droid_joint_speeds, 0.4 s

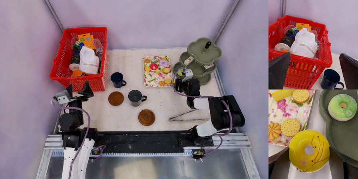R joints 5 85 22 42 -6 -1, 371 -250 71, 90 19 -38, 20 -98 -3, 61. L joints -5 5 27 -3 -14 -10, 206 323 345, 94 15 31, 7 -97 25, 86. Camera -170 27 954, 49 3 -87, 0 -100 -4

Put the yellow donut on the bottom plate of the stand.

[-1.44, 0.33, 0.09, 0.10, -1.64, -0.54, 0.36, 0.00, 0.00, 0.00, 0.00, 0.00, 0.00, 0.00]
